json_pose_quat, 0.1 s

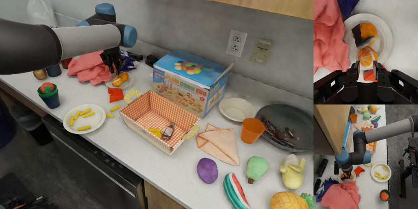R 695 266 99, 0 0 -100, 17 -98 0, 27. Camera 105 -404 672, 60 43 -68, 58 -82 0
{"arm": {"position": [0.695, 0.266, 0.099], "rotation": [0.000, 0.996, 0.088, 0.000], "gripper": 0.027}}

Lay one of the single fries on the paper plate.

{"arm": {"position": [0.695, 0.266, 0.103], "rotation": [-0.001, 0.996, 0.088, 0.001]}}
